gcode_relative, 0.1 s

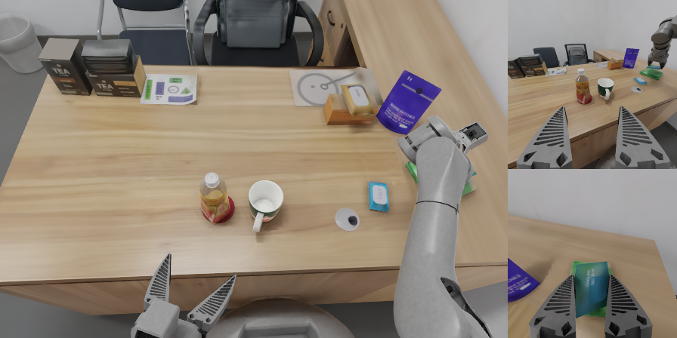R 585 -459 86, 23 -68 -69, -95 -32 0, 78. L 316 206 169, 80 -29 -53, -34 -94 0, 119. Camera 183 145 773, 51 -8 -86, -6 -100 6

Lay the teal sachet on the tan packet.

T1 G91 G1 X0.3 Y1.2 Z0.1 A0.0 B0.0 C0.2 S60.1
T2 G91 G1 X0.0 Y0.0 Z0.0 A0.0 B0.0 C0.0 S120.0
